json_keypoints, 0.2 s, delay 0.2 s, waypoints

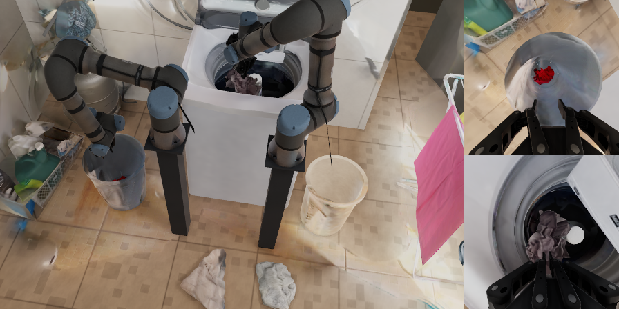R 396 -17 882, -2 1 -100, 78 -63 -2, 9. L 142 648 452, 2 -6 -100, 77 -63 5, 50. Camera -1080 -152 2264, 59 7 -80, 15 -99 3
{"right": {"points": [398.1, -17.7, 1002.0, 384.8, -7.5, 882.3, 407.5, -26.0, 881.8]}, "left": {"points": [139.4, 655.6, 571.4, 168.9, 626.3, 453.4, 114.6, 670.7, 449.7]}}

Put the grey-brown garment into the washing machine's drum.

{"right": {"points": [386.0, -14.8, 871.9, 371.4, -9.7, 752.5, 389.7, -18.6, 751.6]}, "left": {"points": [139.6, 655.1, 572.1, 168.7, 626.7, 453.9, 114.8, 670.6, 450.6]}}
